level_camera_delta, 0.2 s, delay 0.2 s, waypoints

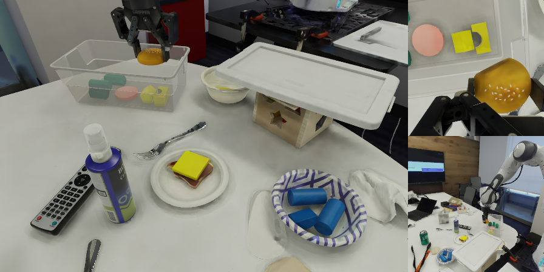R -119 245 574, 4 99 11, 95 0 -32, 67. Camera 405, 0 65 76, 100 0 0

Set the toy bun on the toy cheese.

R523483445503500499460
